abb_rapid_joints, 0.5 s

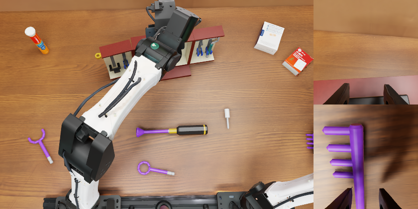R joints -56 109 64 -50 6 -50, 152 -514 26, -12 -1 -99, -11 -99 2, 31. L joints -35 115 107 -37 -30 -28, 491 9 253, 78 6 -62, 8 -100 0, 36. Camera 31 36 919, 32 -1 -95, -3 -100 0
T_ROB_R: MoveAbsJ [-56.4,108.7,63.8,-50.2,6.3,-49.5], vmax, fine, tool0;
T_ROB_R: g_MoveTo 31.2;
T_ROB_L: MoveAbsJ [-34.8,114.8,106.8,-37.2,-29.9,-28.0], vmax, fine, tool0;
T_ROB_L: g_MoveTo 36.1;

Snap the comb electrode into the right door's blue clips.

T_ROB_R: MoveAbsJ [-57.0,109.3,61.1,-48.2,6.6,-50.0], vmax, fine, tool0;
T_ROB_R: g_MoveTo 32.5;
T_ROB_L: g_MoveTo 35.3;
